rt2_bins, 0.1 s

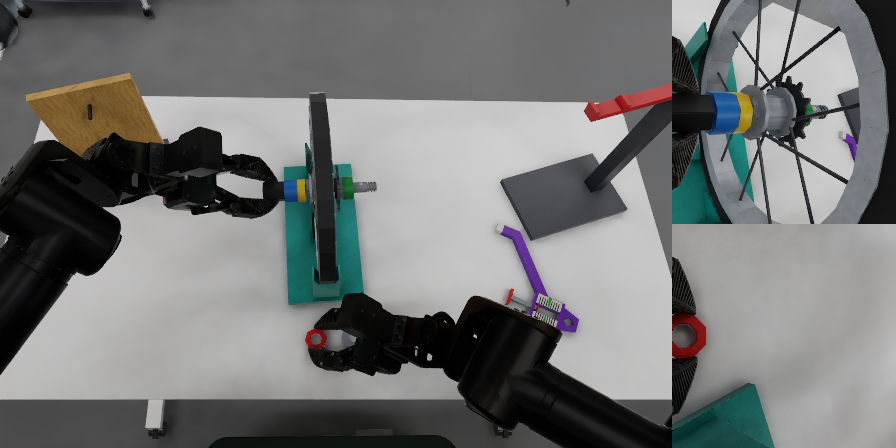R 343 39 11, 18 68 -71, 97 -25 0, 33. L 535 113 163, 24 -71 -67, -96 -8 -27, 28. Camera 154 26 861, 43 -2 -90, 1 -100 3

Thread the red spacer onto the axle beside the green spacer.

0 127 127 136 128 129 128 255 128 128 128 128 128 128 255
